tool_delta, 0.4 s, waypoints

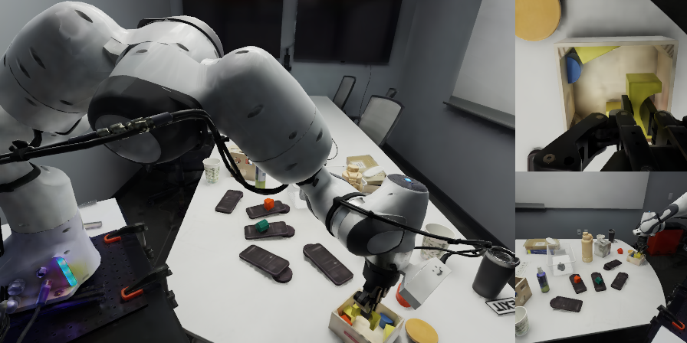R 277 563 444, 0 100 1, -78 1 -62, 15. Camera 653, 1 43 90, 100 -3 0

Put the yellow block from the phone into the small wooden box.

R510498501499500502485
